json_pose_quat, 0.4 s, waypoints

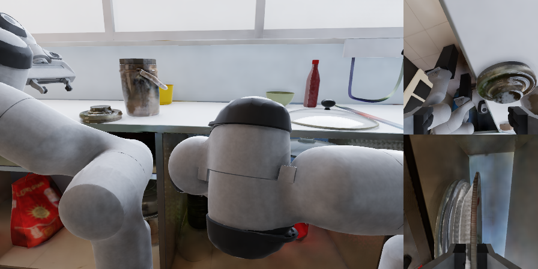R 502 123 477, 94 -30 -17, 16 -5 99, 10. L 371 650 776, -20 -66 -72, 95 -30 0, 78. Camera -387 71 839, 96 11 -26, 11 -99 0
{"right": {"position": [0.502, 0.123, 0.477], "rotation": [0.519, 0.618, 0.450, 0.382], "gripper": 0.010}, "left": {"position": [0.371, 0.650, 0.776], "rotation": [0.223, 0.748, 0.548, -0.300], "gripper": 0.078}}

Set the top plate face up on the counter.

{"right": {"position": [0.492, 0.125, 0.506], "rotation": [0.532, 0.611, 0.444, 0.384], "gripper": 0.000}}
